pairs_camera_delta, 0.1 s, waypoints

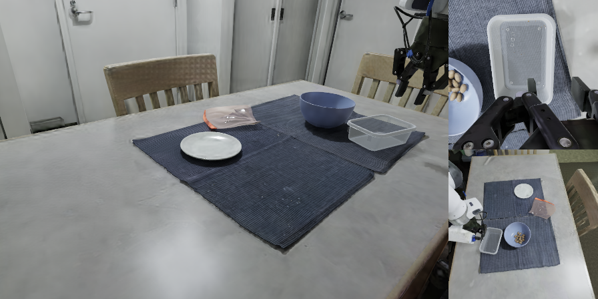R 422 -122 668, -9 84 53, 44 51 -74, 44. Camera 314, 5 -89 -46

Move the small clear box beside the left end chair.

position x=+0 y=+2 z=+1 rotation rx=+0.3 ry=+0.2 rz=+0.4 grip=+1
